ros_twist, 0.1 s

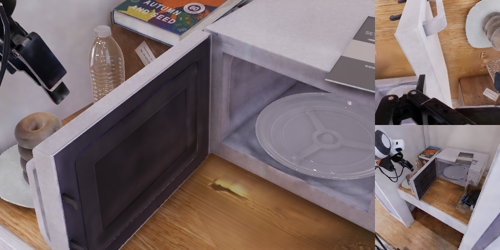R 494 158 289, 42 -4 -91, 14 99 2, 88. Camera 117 -334 641, 66 48 -57, 59 -81 0

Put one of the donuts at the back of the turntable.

twist: {linear: {x: 0.063, y: 0.097, z: 0.007}, angular: {x: 0.02, y: -0.23, z: 0.64}}
gripper: {position: 0.088}
